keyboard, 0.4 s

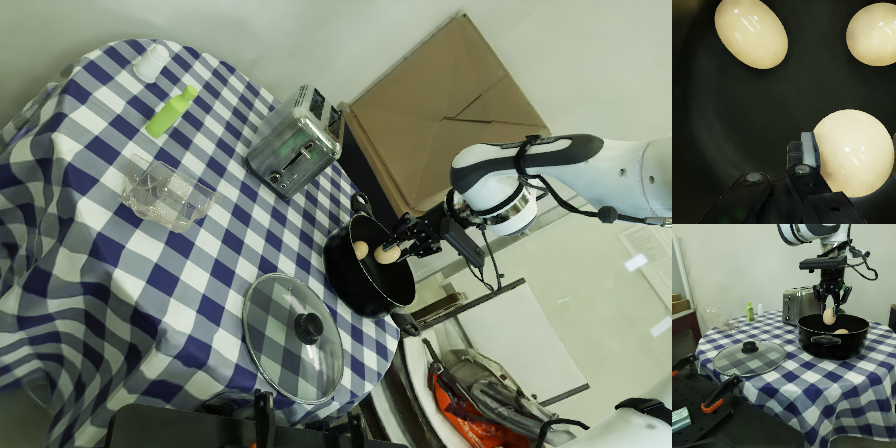R 587 372 685, -1 100 -2, -100 -1 -3, 43. Camera 508, 48 45 75, 68 -73 0

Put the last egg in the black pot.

> d1 f52 x13
